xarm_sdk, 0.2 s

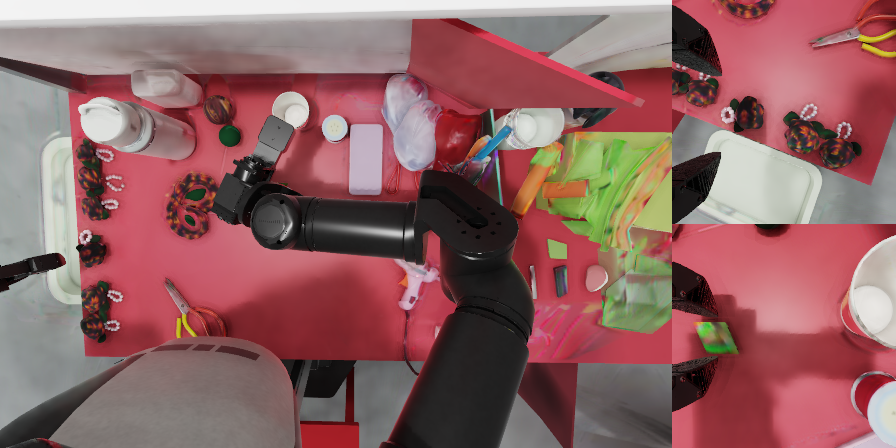R 287 -33 17, 0 0 -100, -46 -89 0, 41. L 147 375 146, -3 -5 -100, -33 94 -4, 78. Camera 296 -203 848, -10 4 -99, -1 -100 -4
right.set_servo_cartesian([287.0, -32.6, 16.5, -179.9, -0.2, -27.2])
right.set_gripper_position(379)
left.set_servo_cartesian([147.3, 375.5, 146.0, -177.8, -2.3, -161.1])
left.set_gripper_position(715)

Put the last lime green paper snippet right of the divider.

right.set_servo_cartesian([286.7, -33.4, 9.8, -180.2, -0.2, -27.3])
right.set_gripper_position(387)
left.set_servo_cartesian([147.3, 375.5, 145.9, -177.8, -2.3, -161.1])
left.set_gripper_position(718)
